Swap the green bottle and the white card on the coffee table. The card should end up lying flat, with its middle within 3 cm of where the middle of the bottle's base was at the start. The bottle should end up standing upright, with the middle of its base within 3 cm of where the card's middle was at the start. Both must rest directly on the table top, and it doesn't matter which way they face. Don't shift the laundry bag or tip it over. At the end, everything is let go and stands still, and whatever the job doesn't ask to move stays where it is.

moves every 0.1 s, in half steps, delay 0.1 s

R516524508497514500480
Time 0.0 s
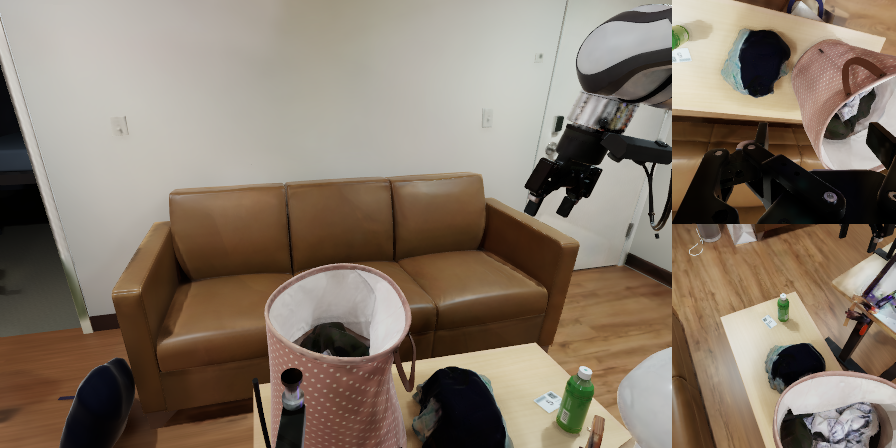C522 R600566417477597509410482460088e621501291

R535546516496528498480
R534544517496526498483
R544556521498528497493
R550562525496530495500
R558572529496532495500
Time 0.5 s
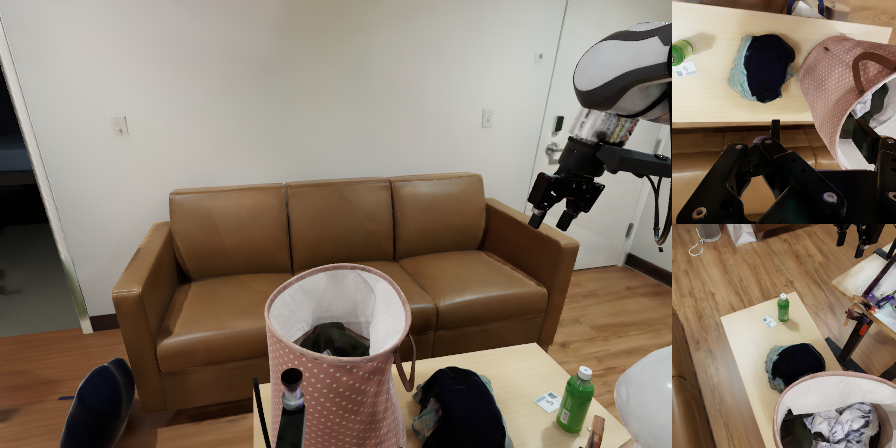C522 R604574419478597509406481473068e619500293

R548558523496526495500
R551560523498526494500
R554564527498528494500
R559572527498530494500
R550558522498524494500
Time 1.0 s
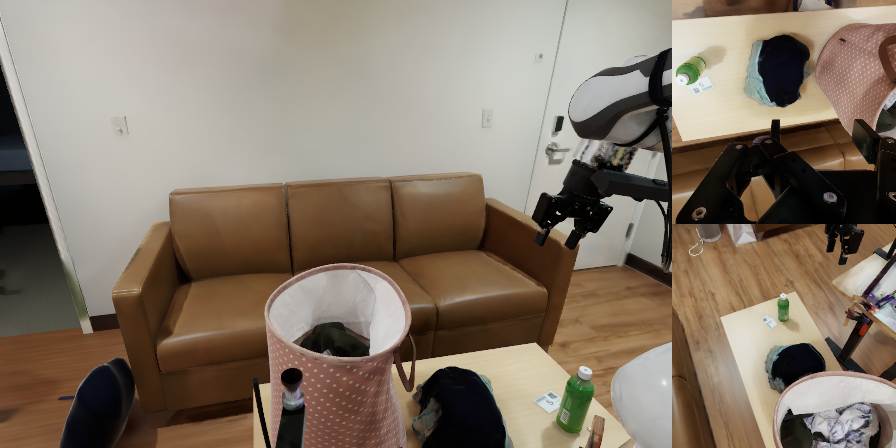C522 R612584422480598510402482488068e617498298

R552560521496524495500
R554564524496528495500
R561572526496532495500
R550558522498524494500
R548562523496526495500
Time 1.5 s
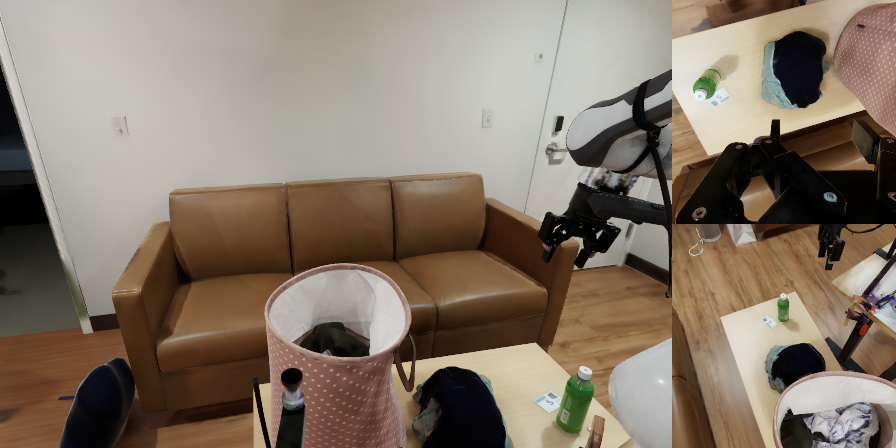C522 R621598426484598510402483505068e615495307

R550564525496528495500
R556572527496532495500
R546558523498524497500
R544562524496526498500
R547564527497528500500
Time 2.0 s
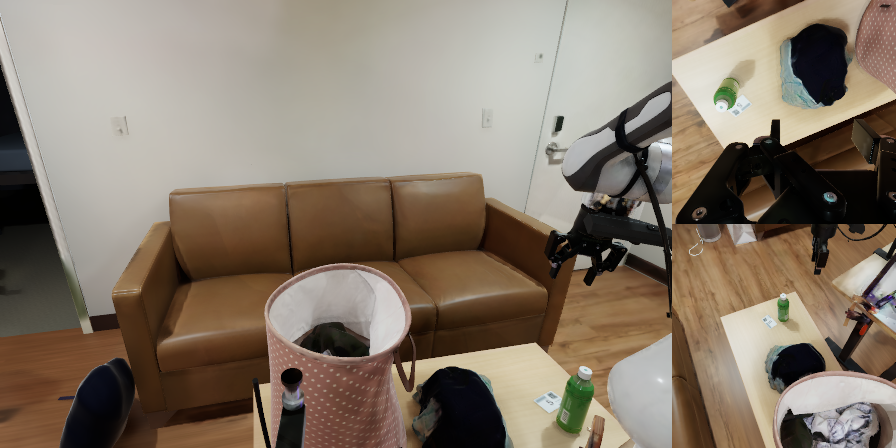C522 R629609429488599509403486519068e613493318

R553570532497532500500
R545556528499526498500
R549558530498526497500
R551560533498528497500
R557568537495532496500
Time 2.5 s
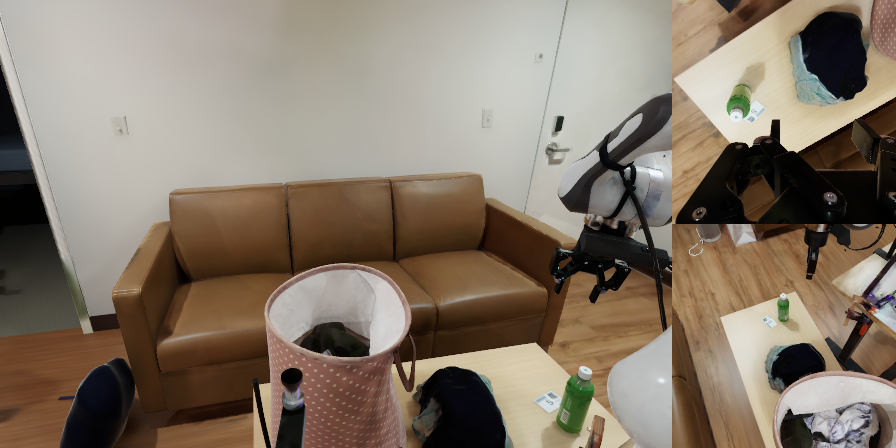C522 R636620431489599510407487533068e611493329

R549554533495526496500
R550560535495526496500
R552564538496528495500
R561574539496532495500
R551558533496526495500
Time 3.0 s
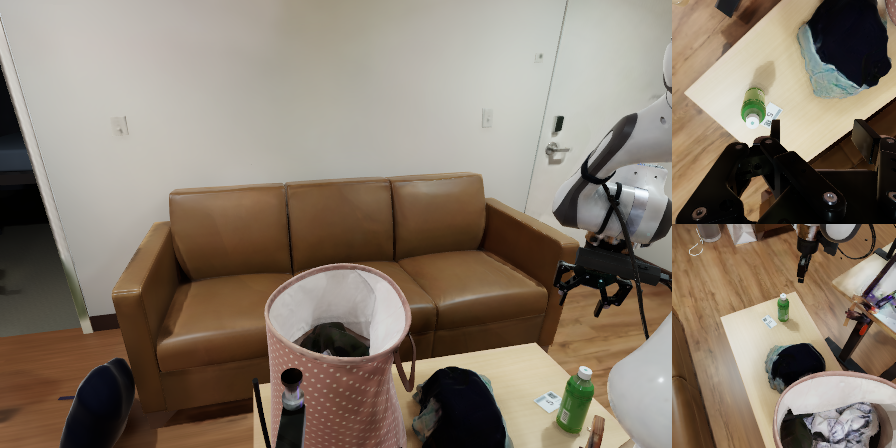C522 R644632435492599508414489550068e608496345

R553564532496526495500
R554566537496526495500
R558574539498530497500
R547560534498524497500
R547568534498524497500
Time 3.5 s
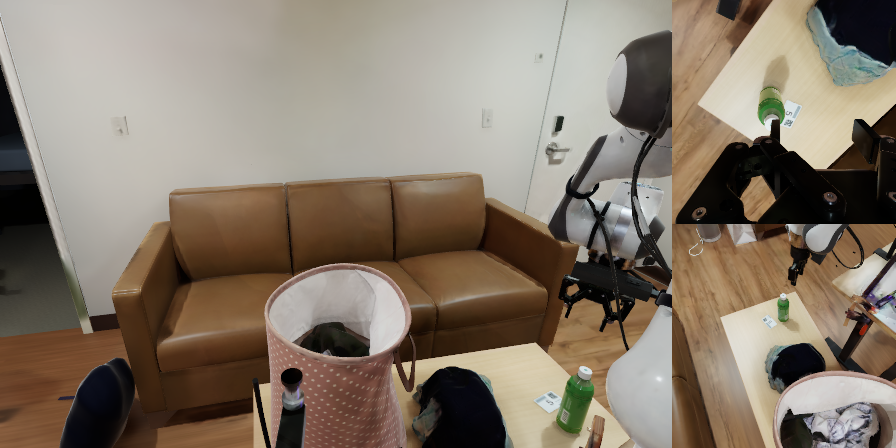C522 R651643437495600506422492562068e606501359

R547572537498526497500
R551580539498530497500
R543564535498524497500
R543570535498524497500
R542574538498528497500
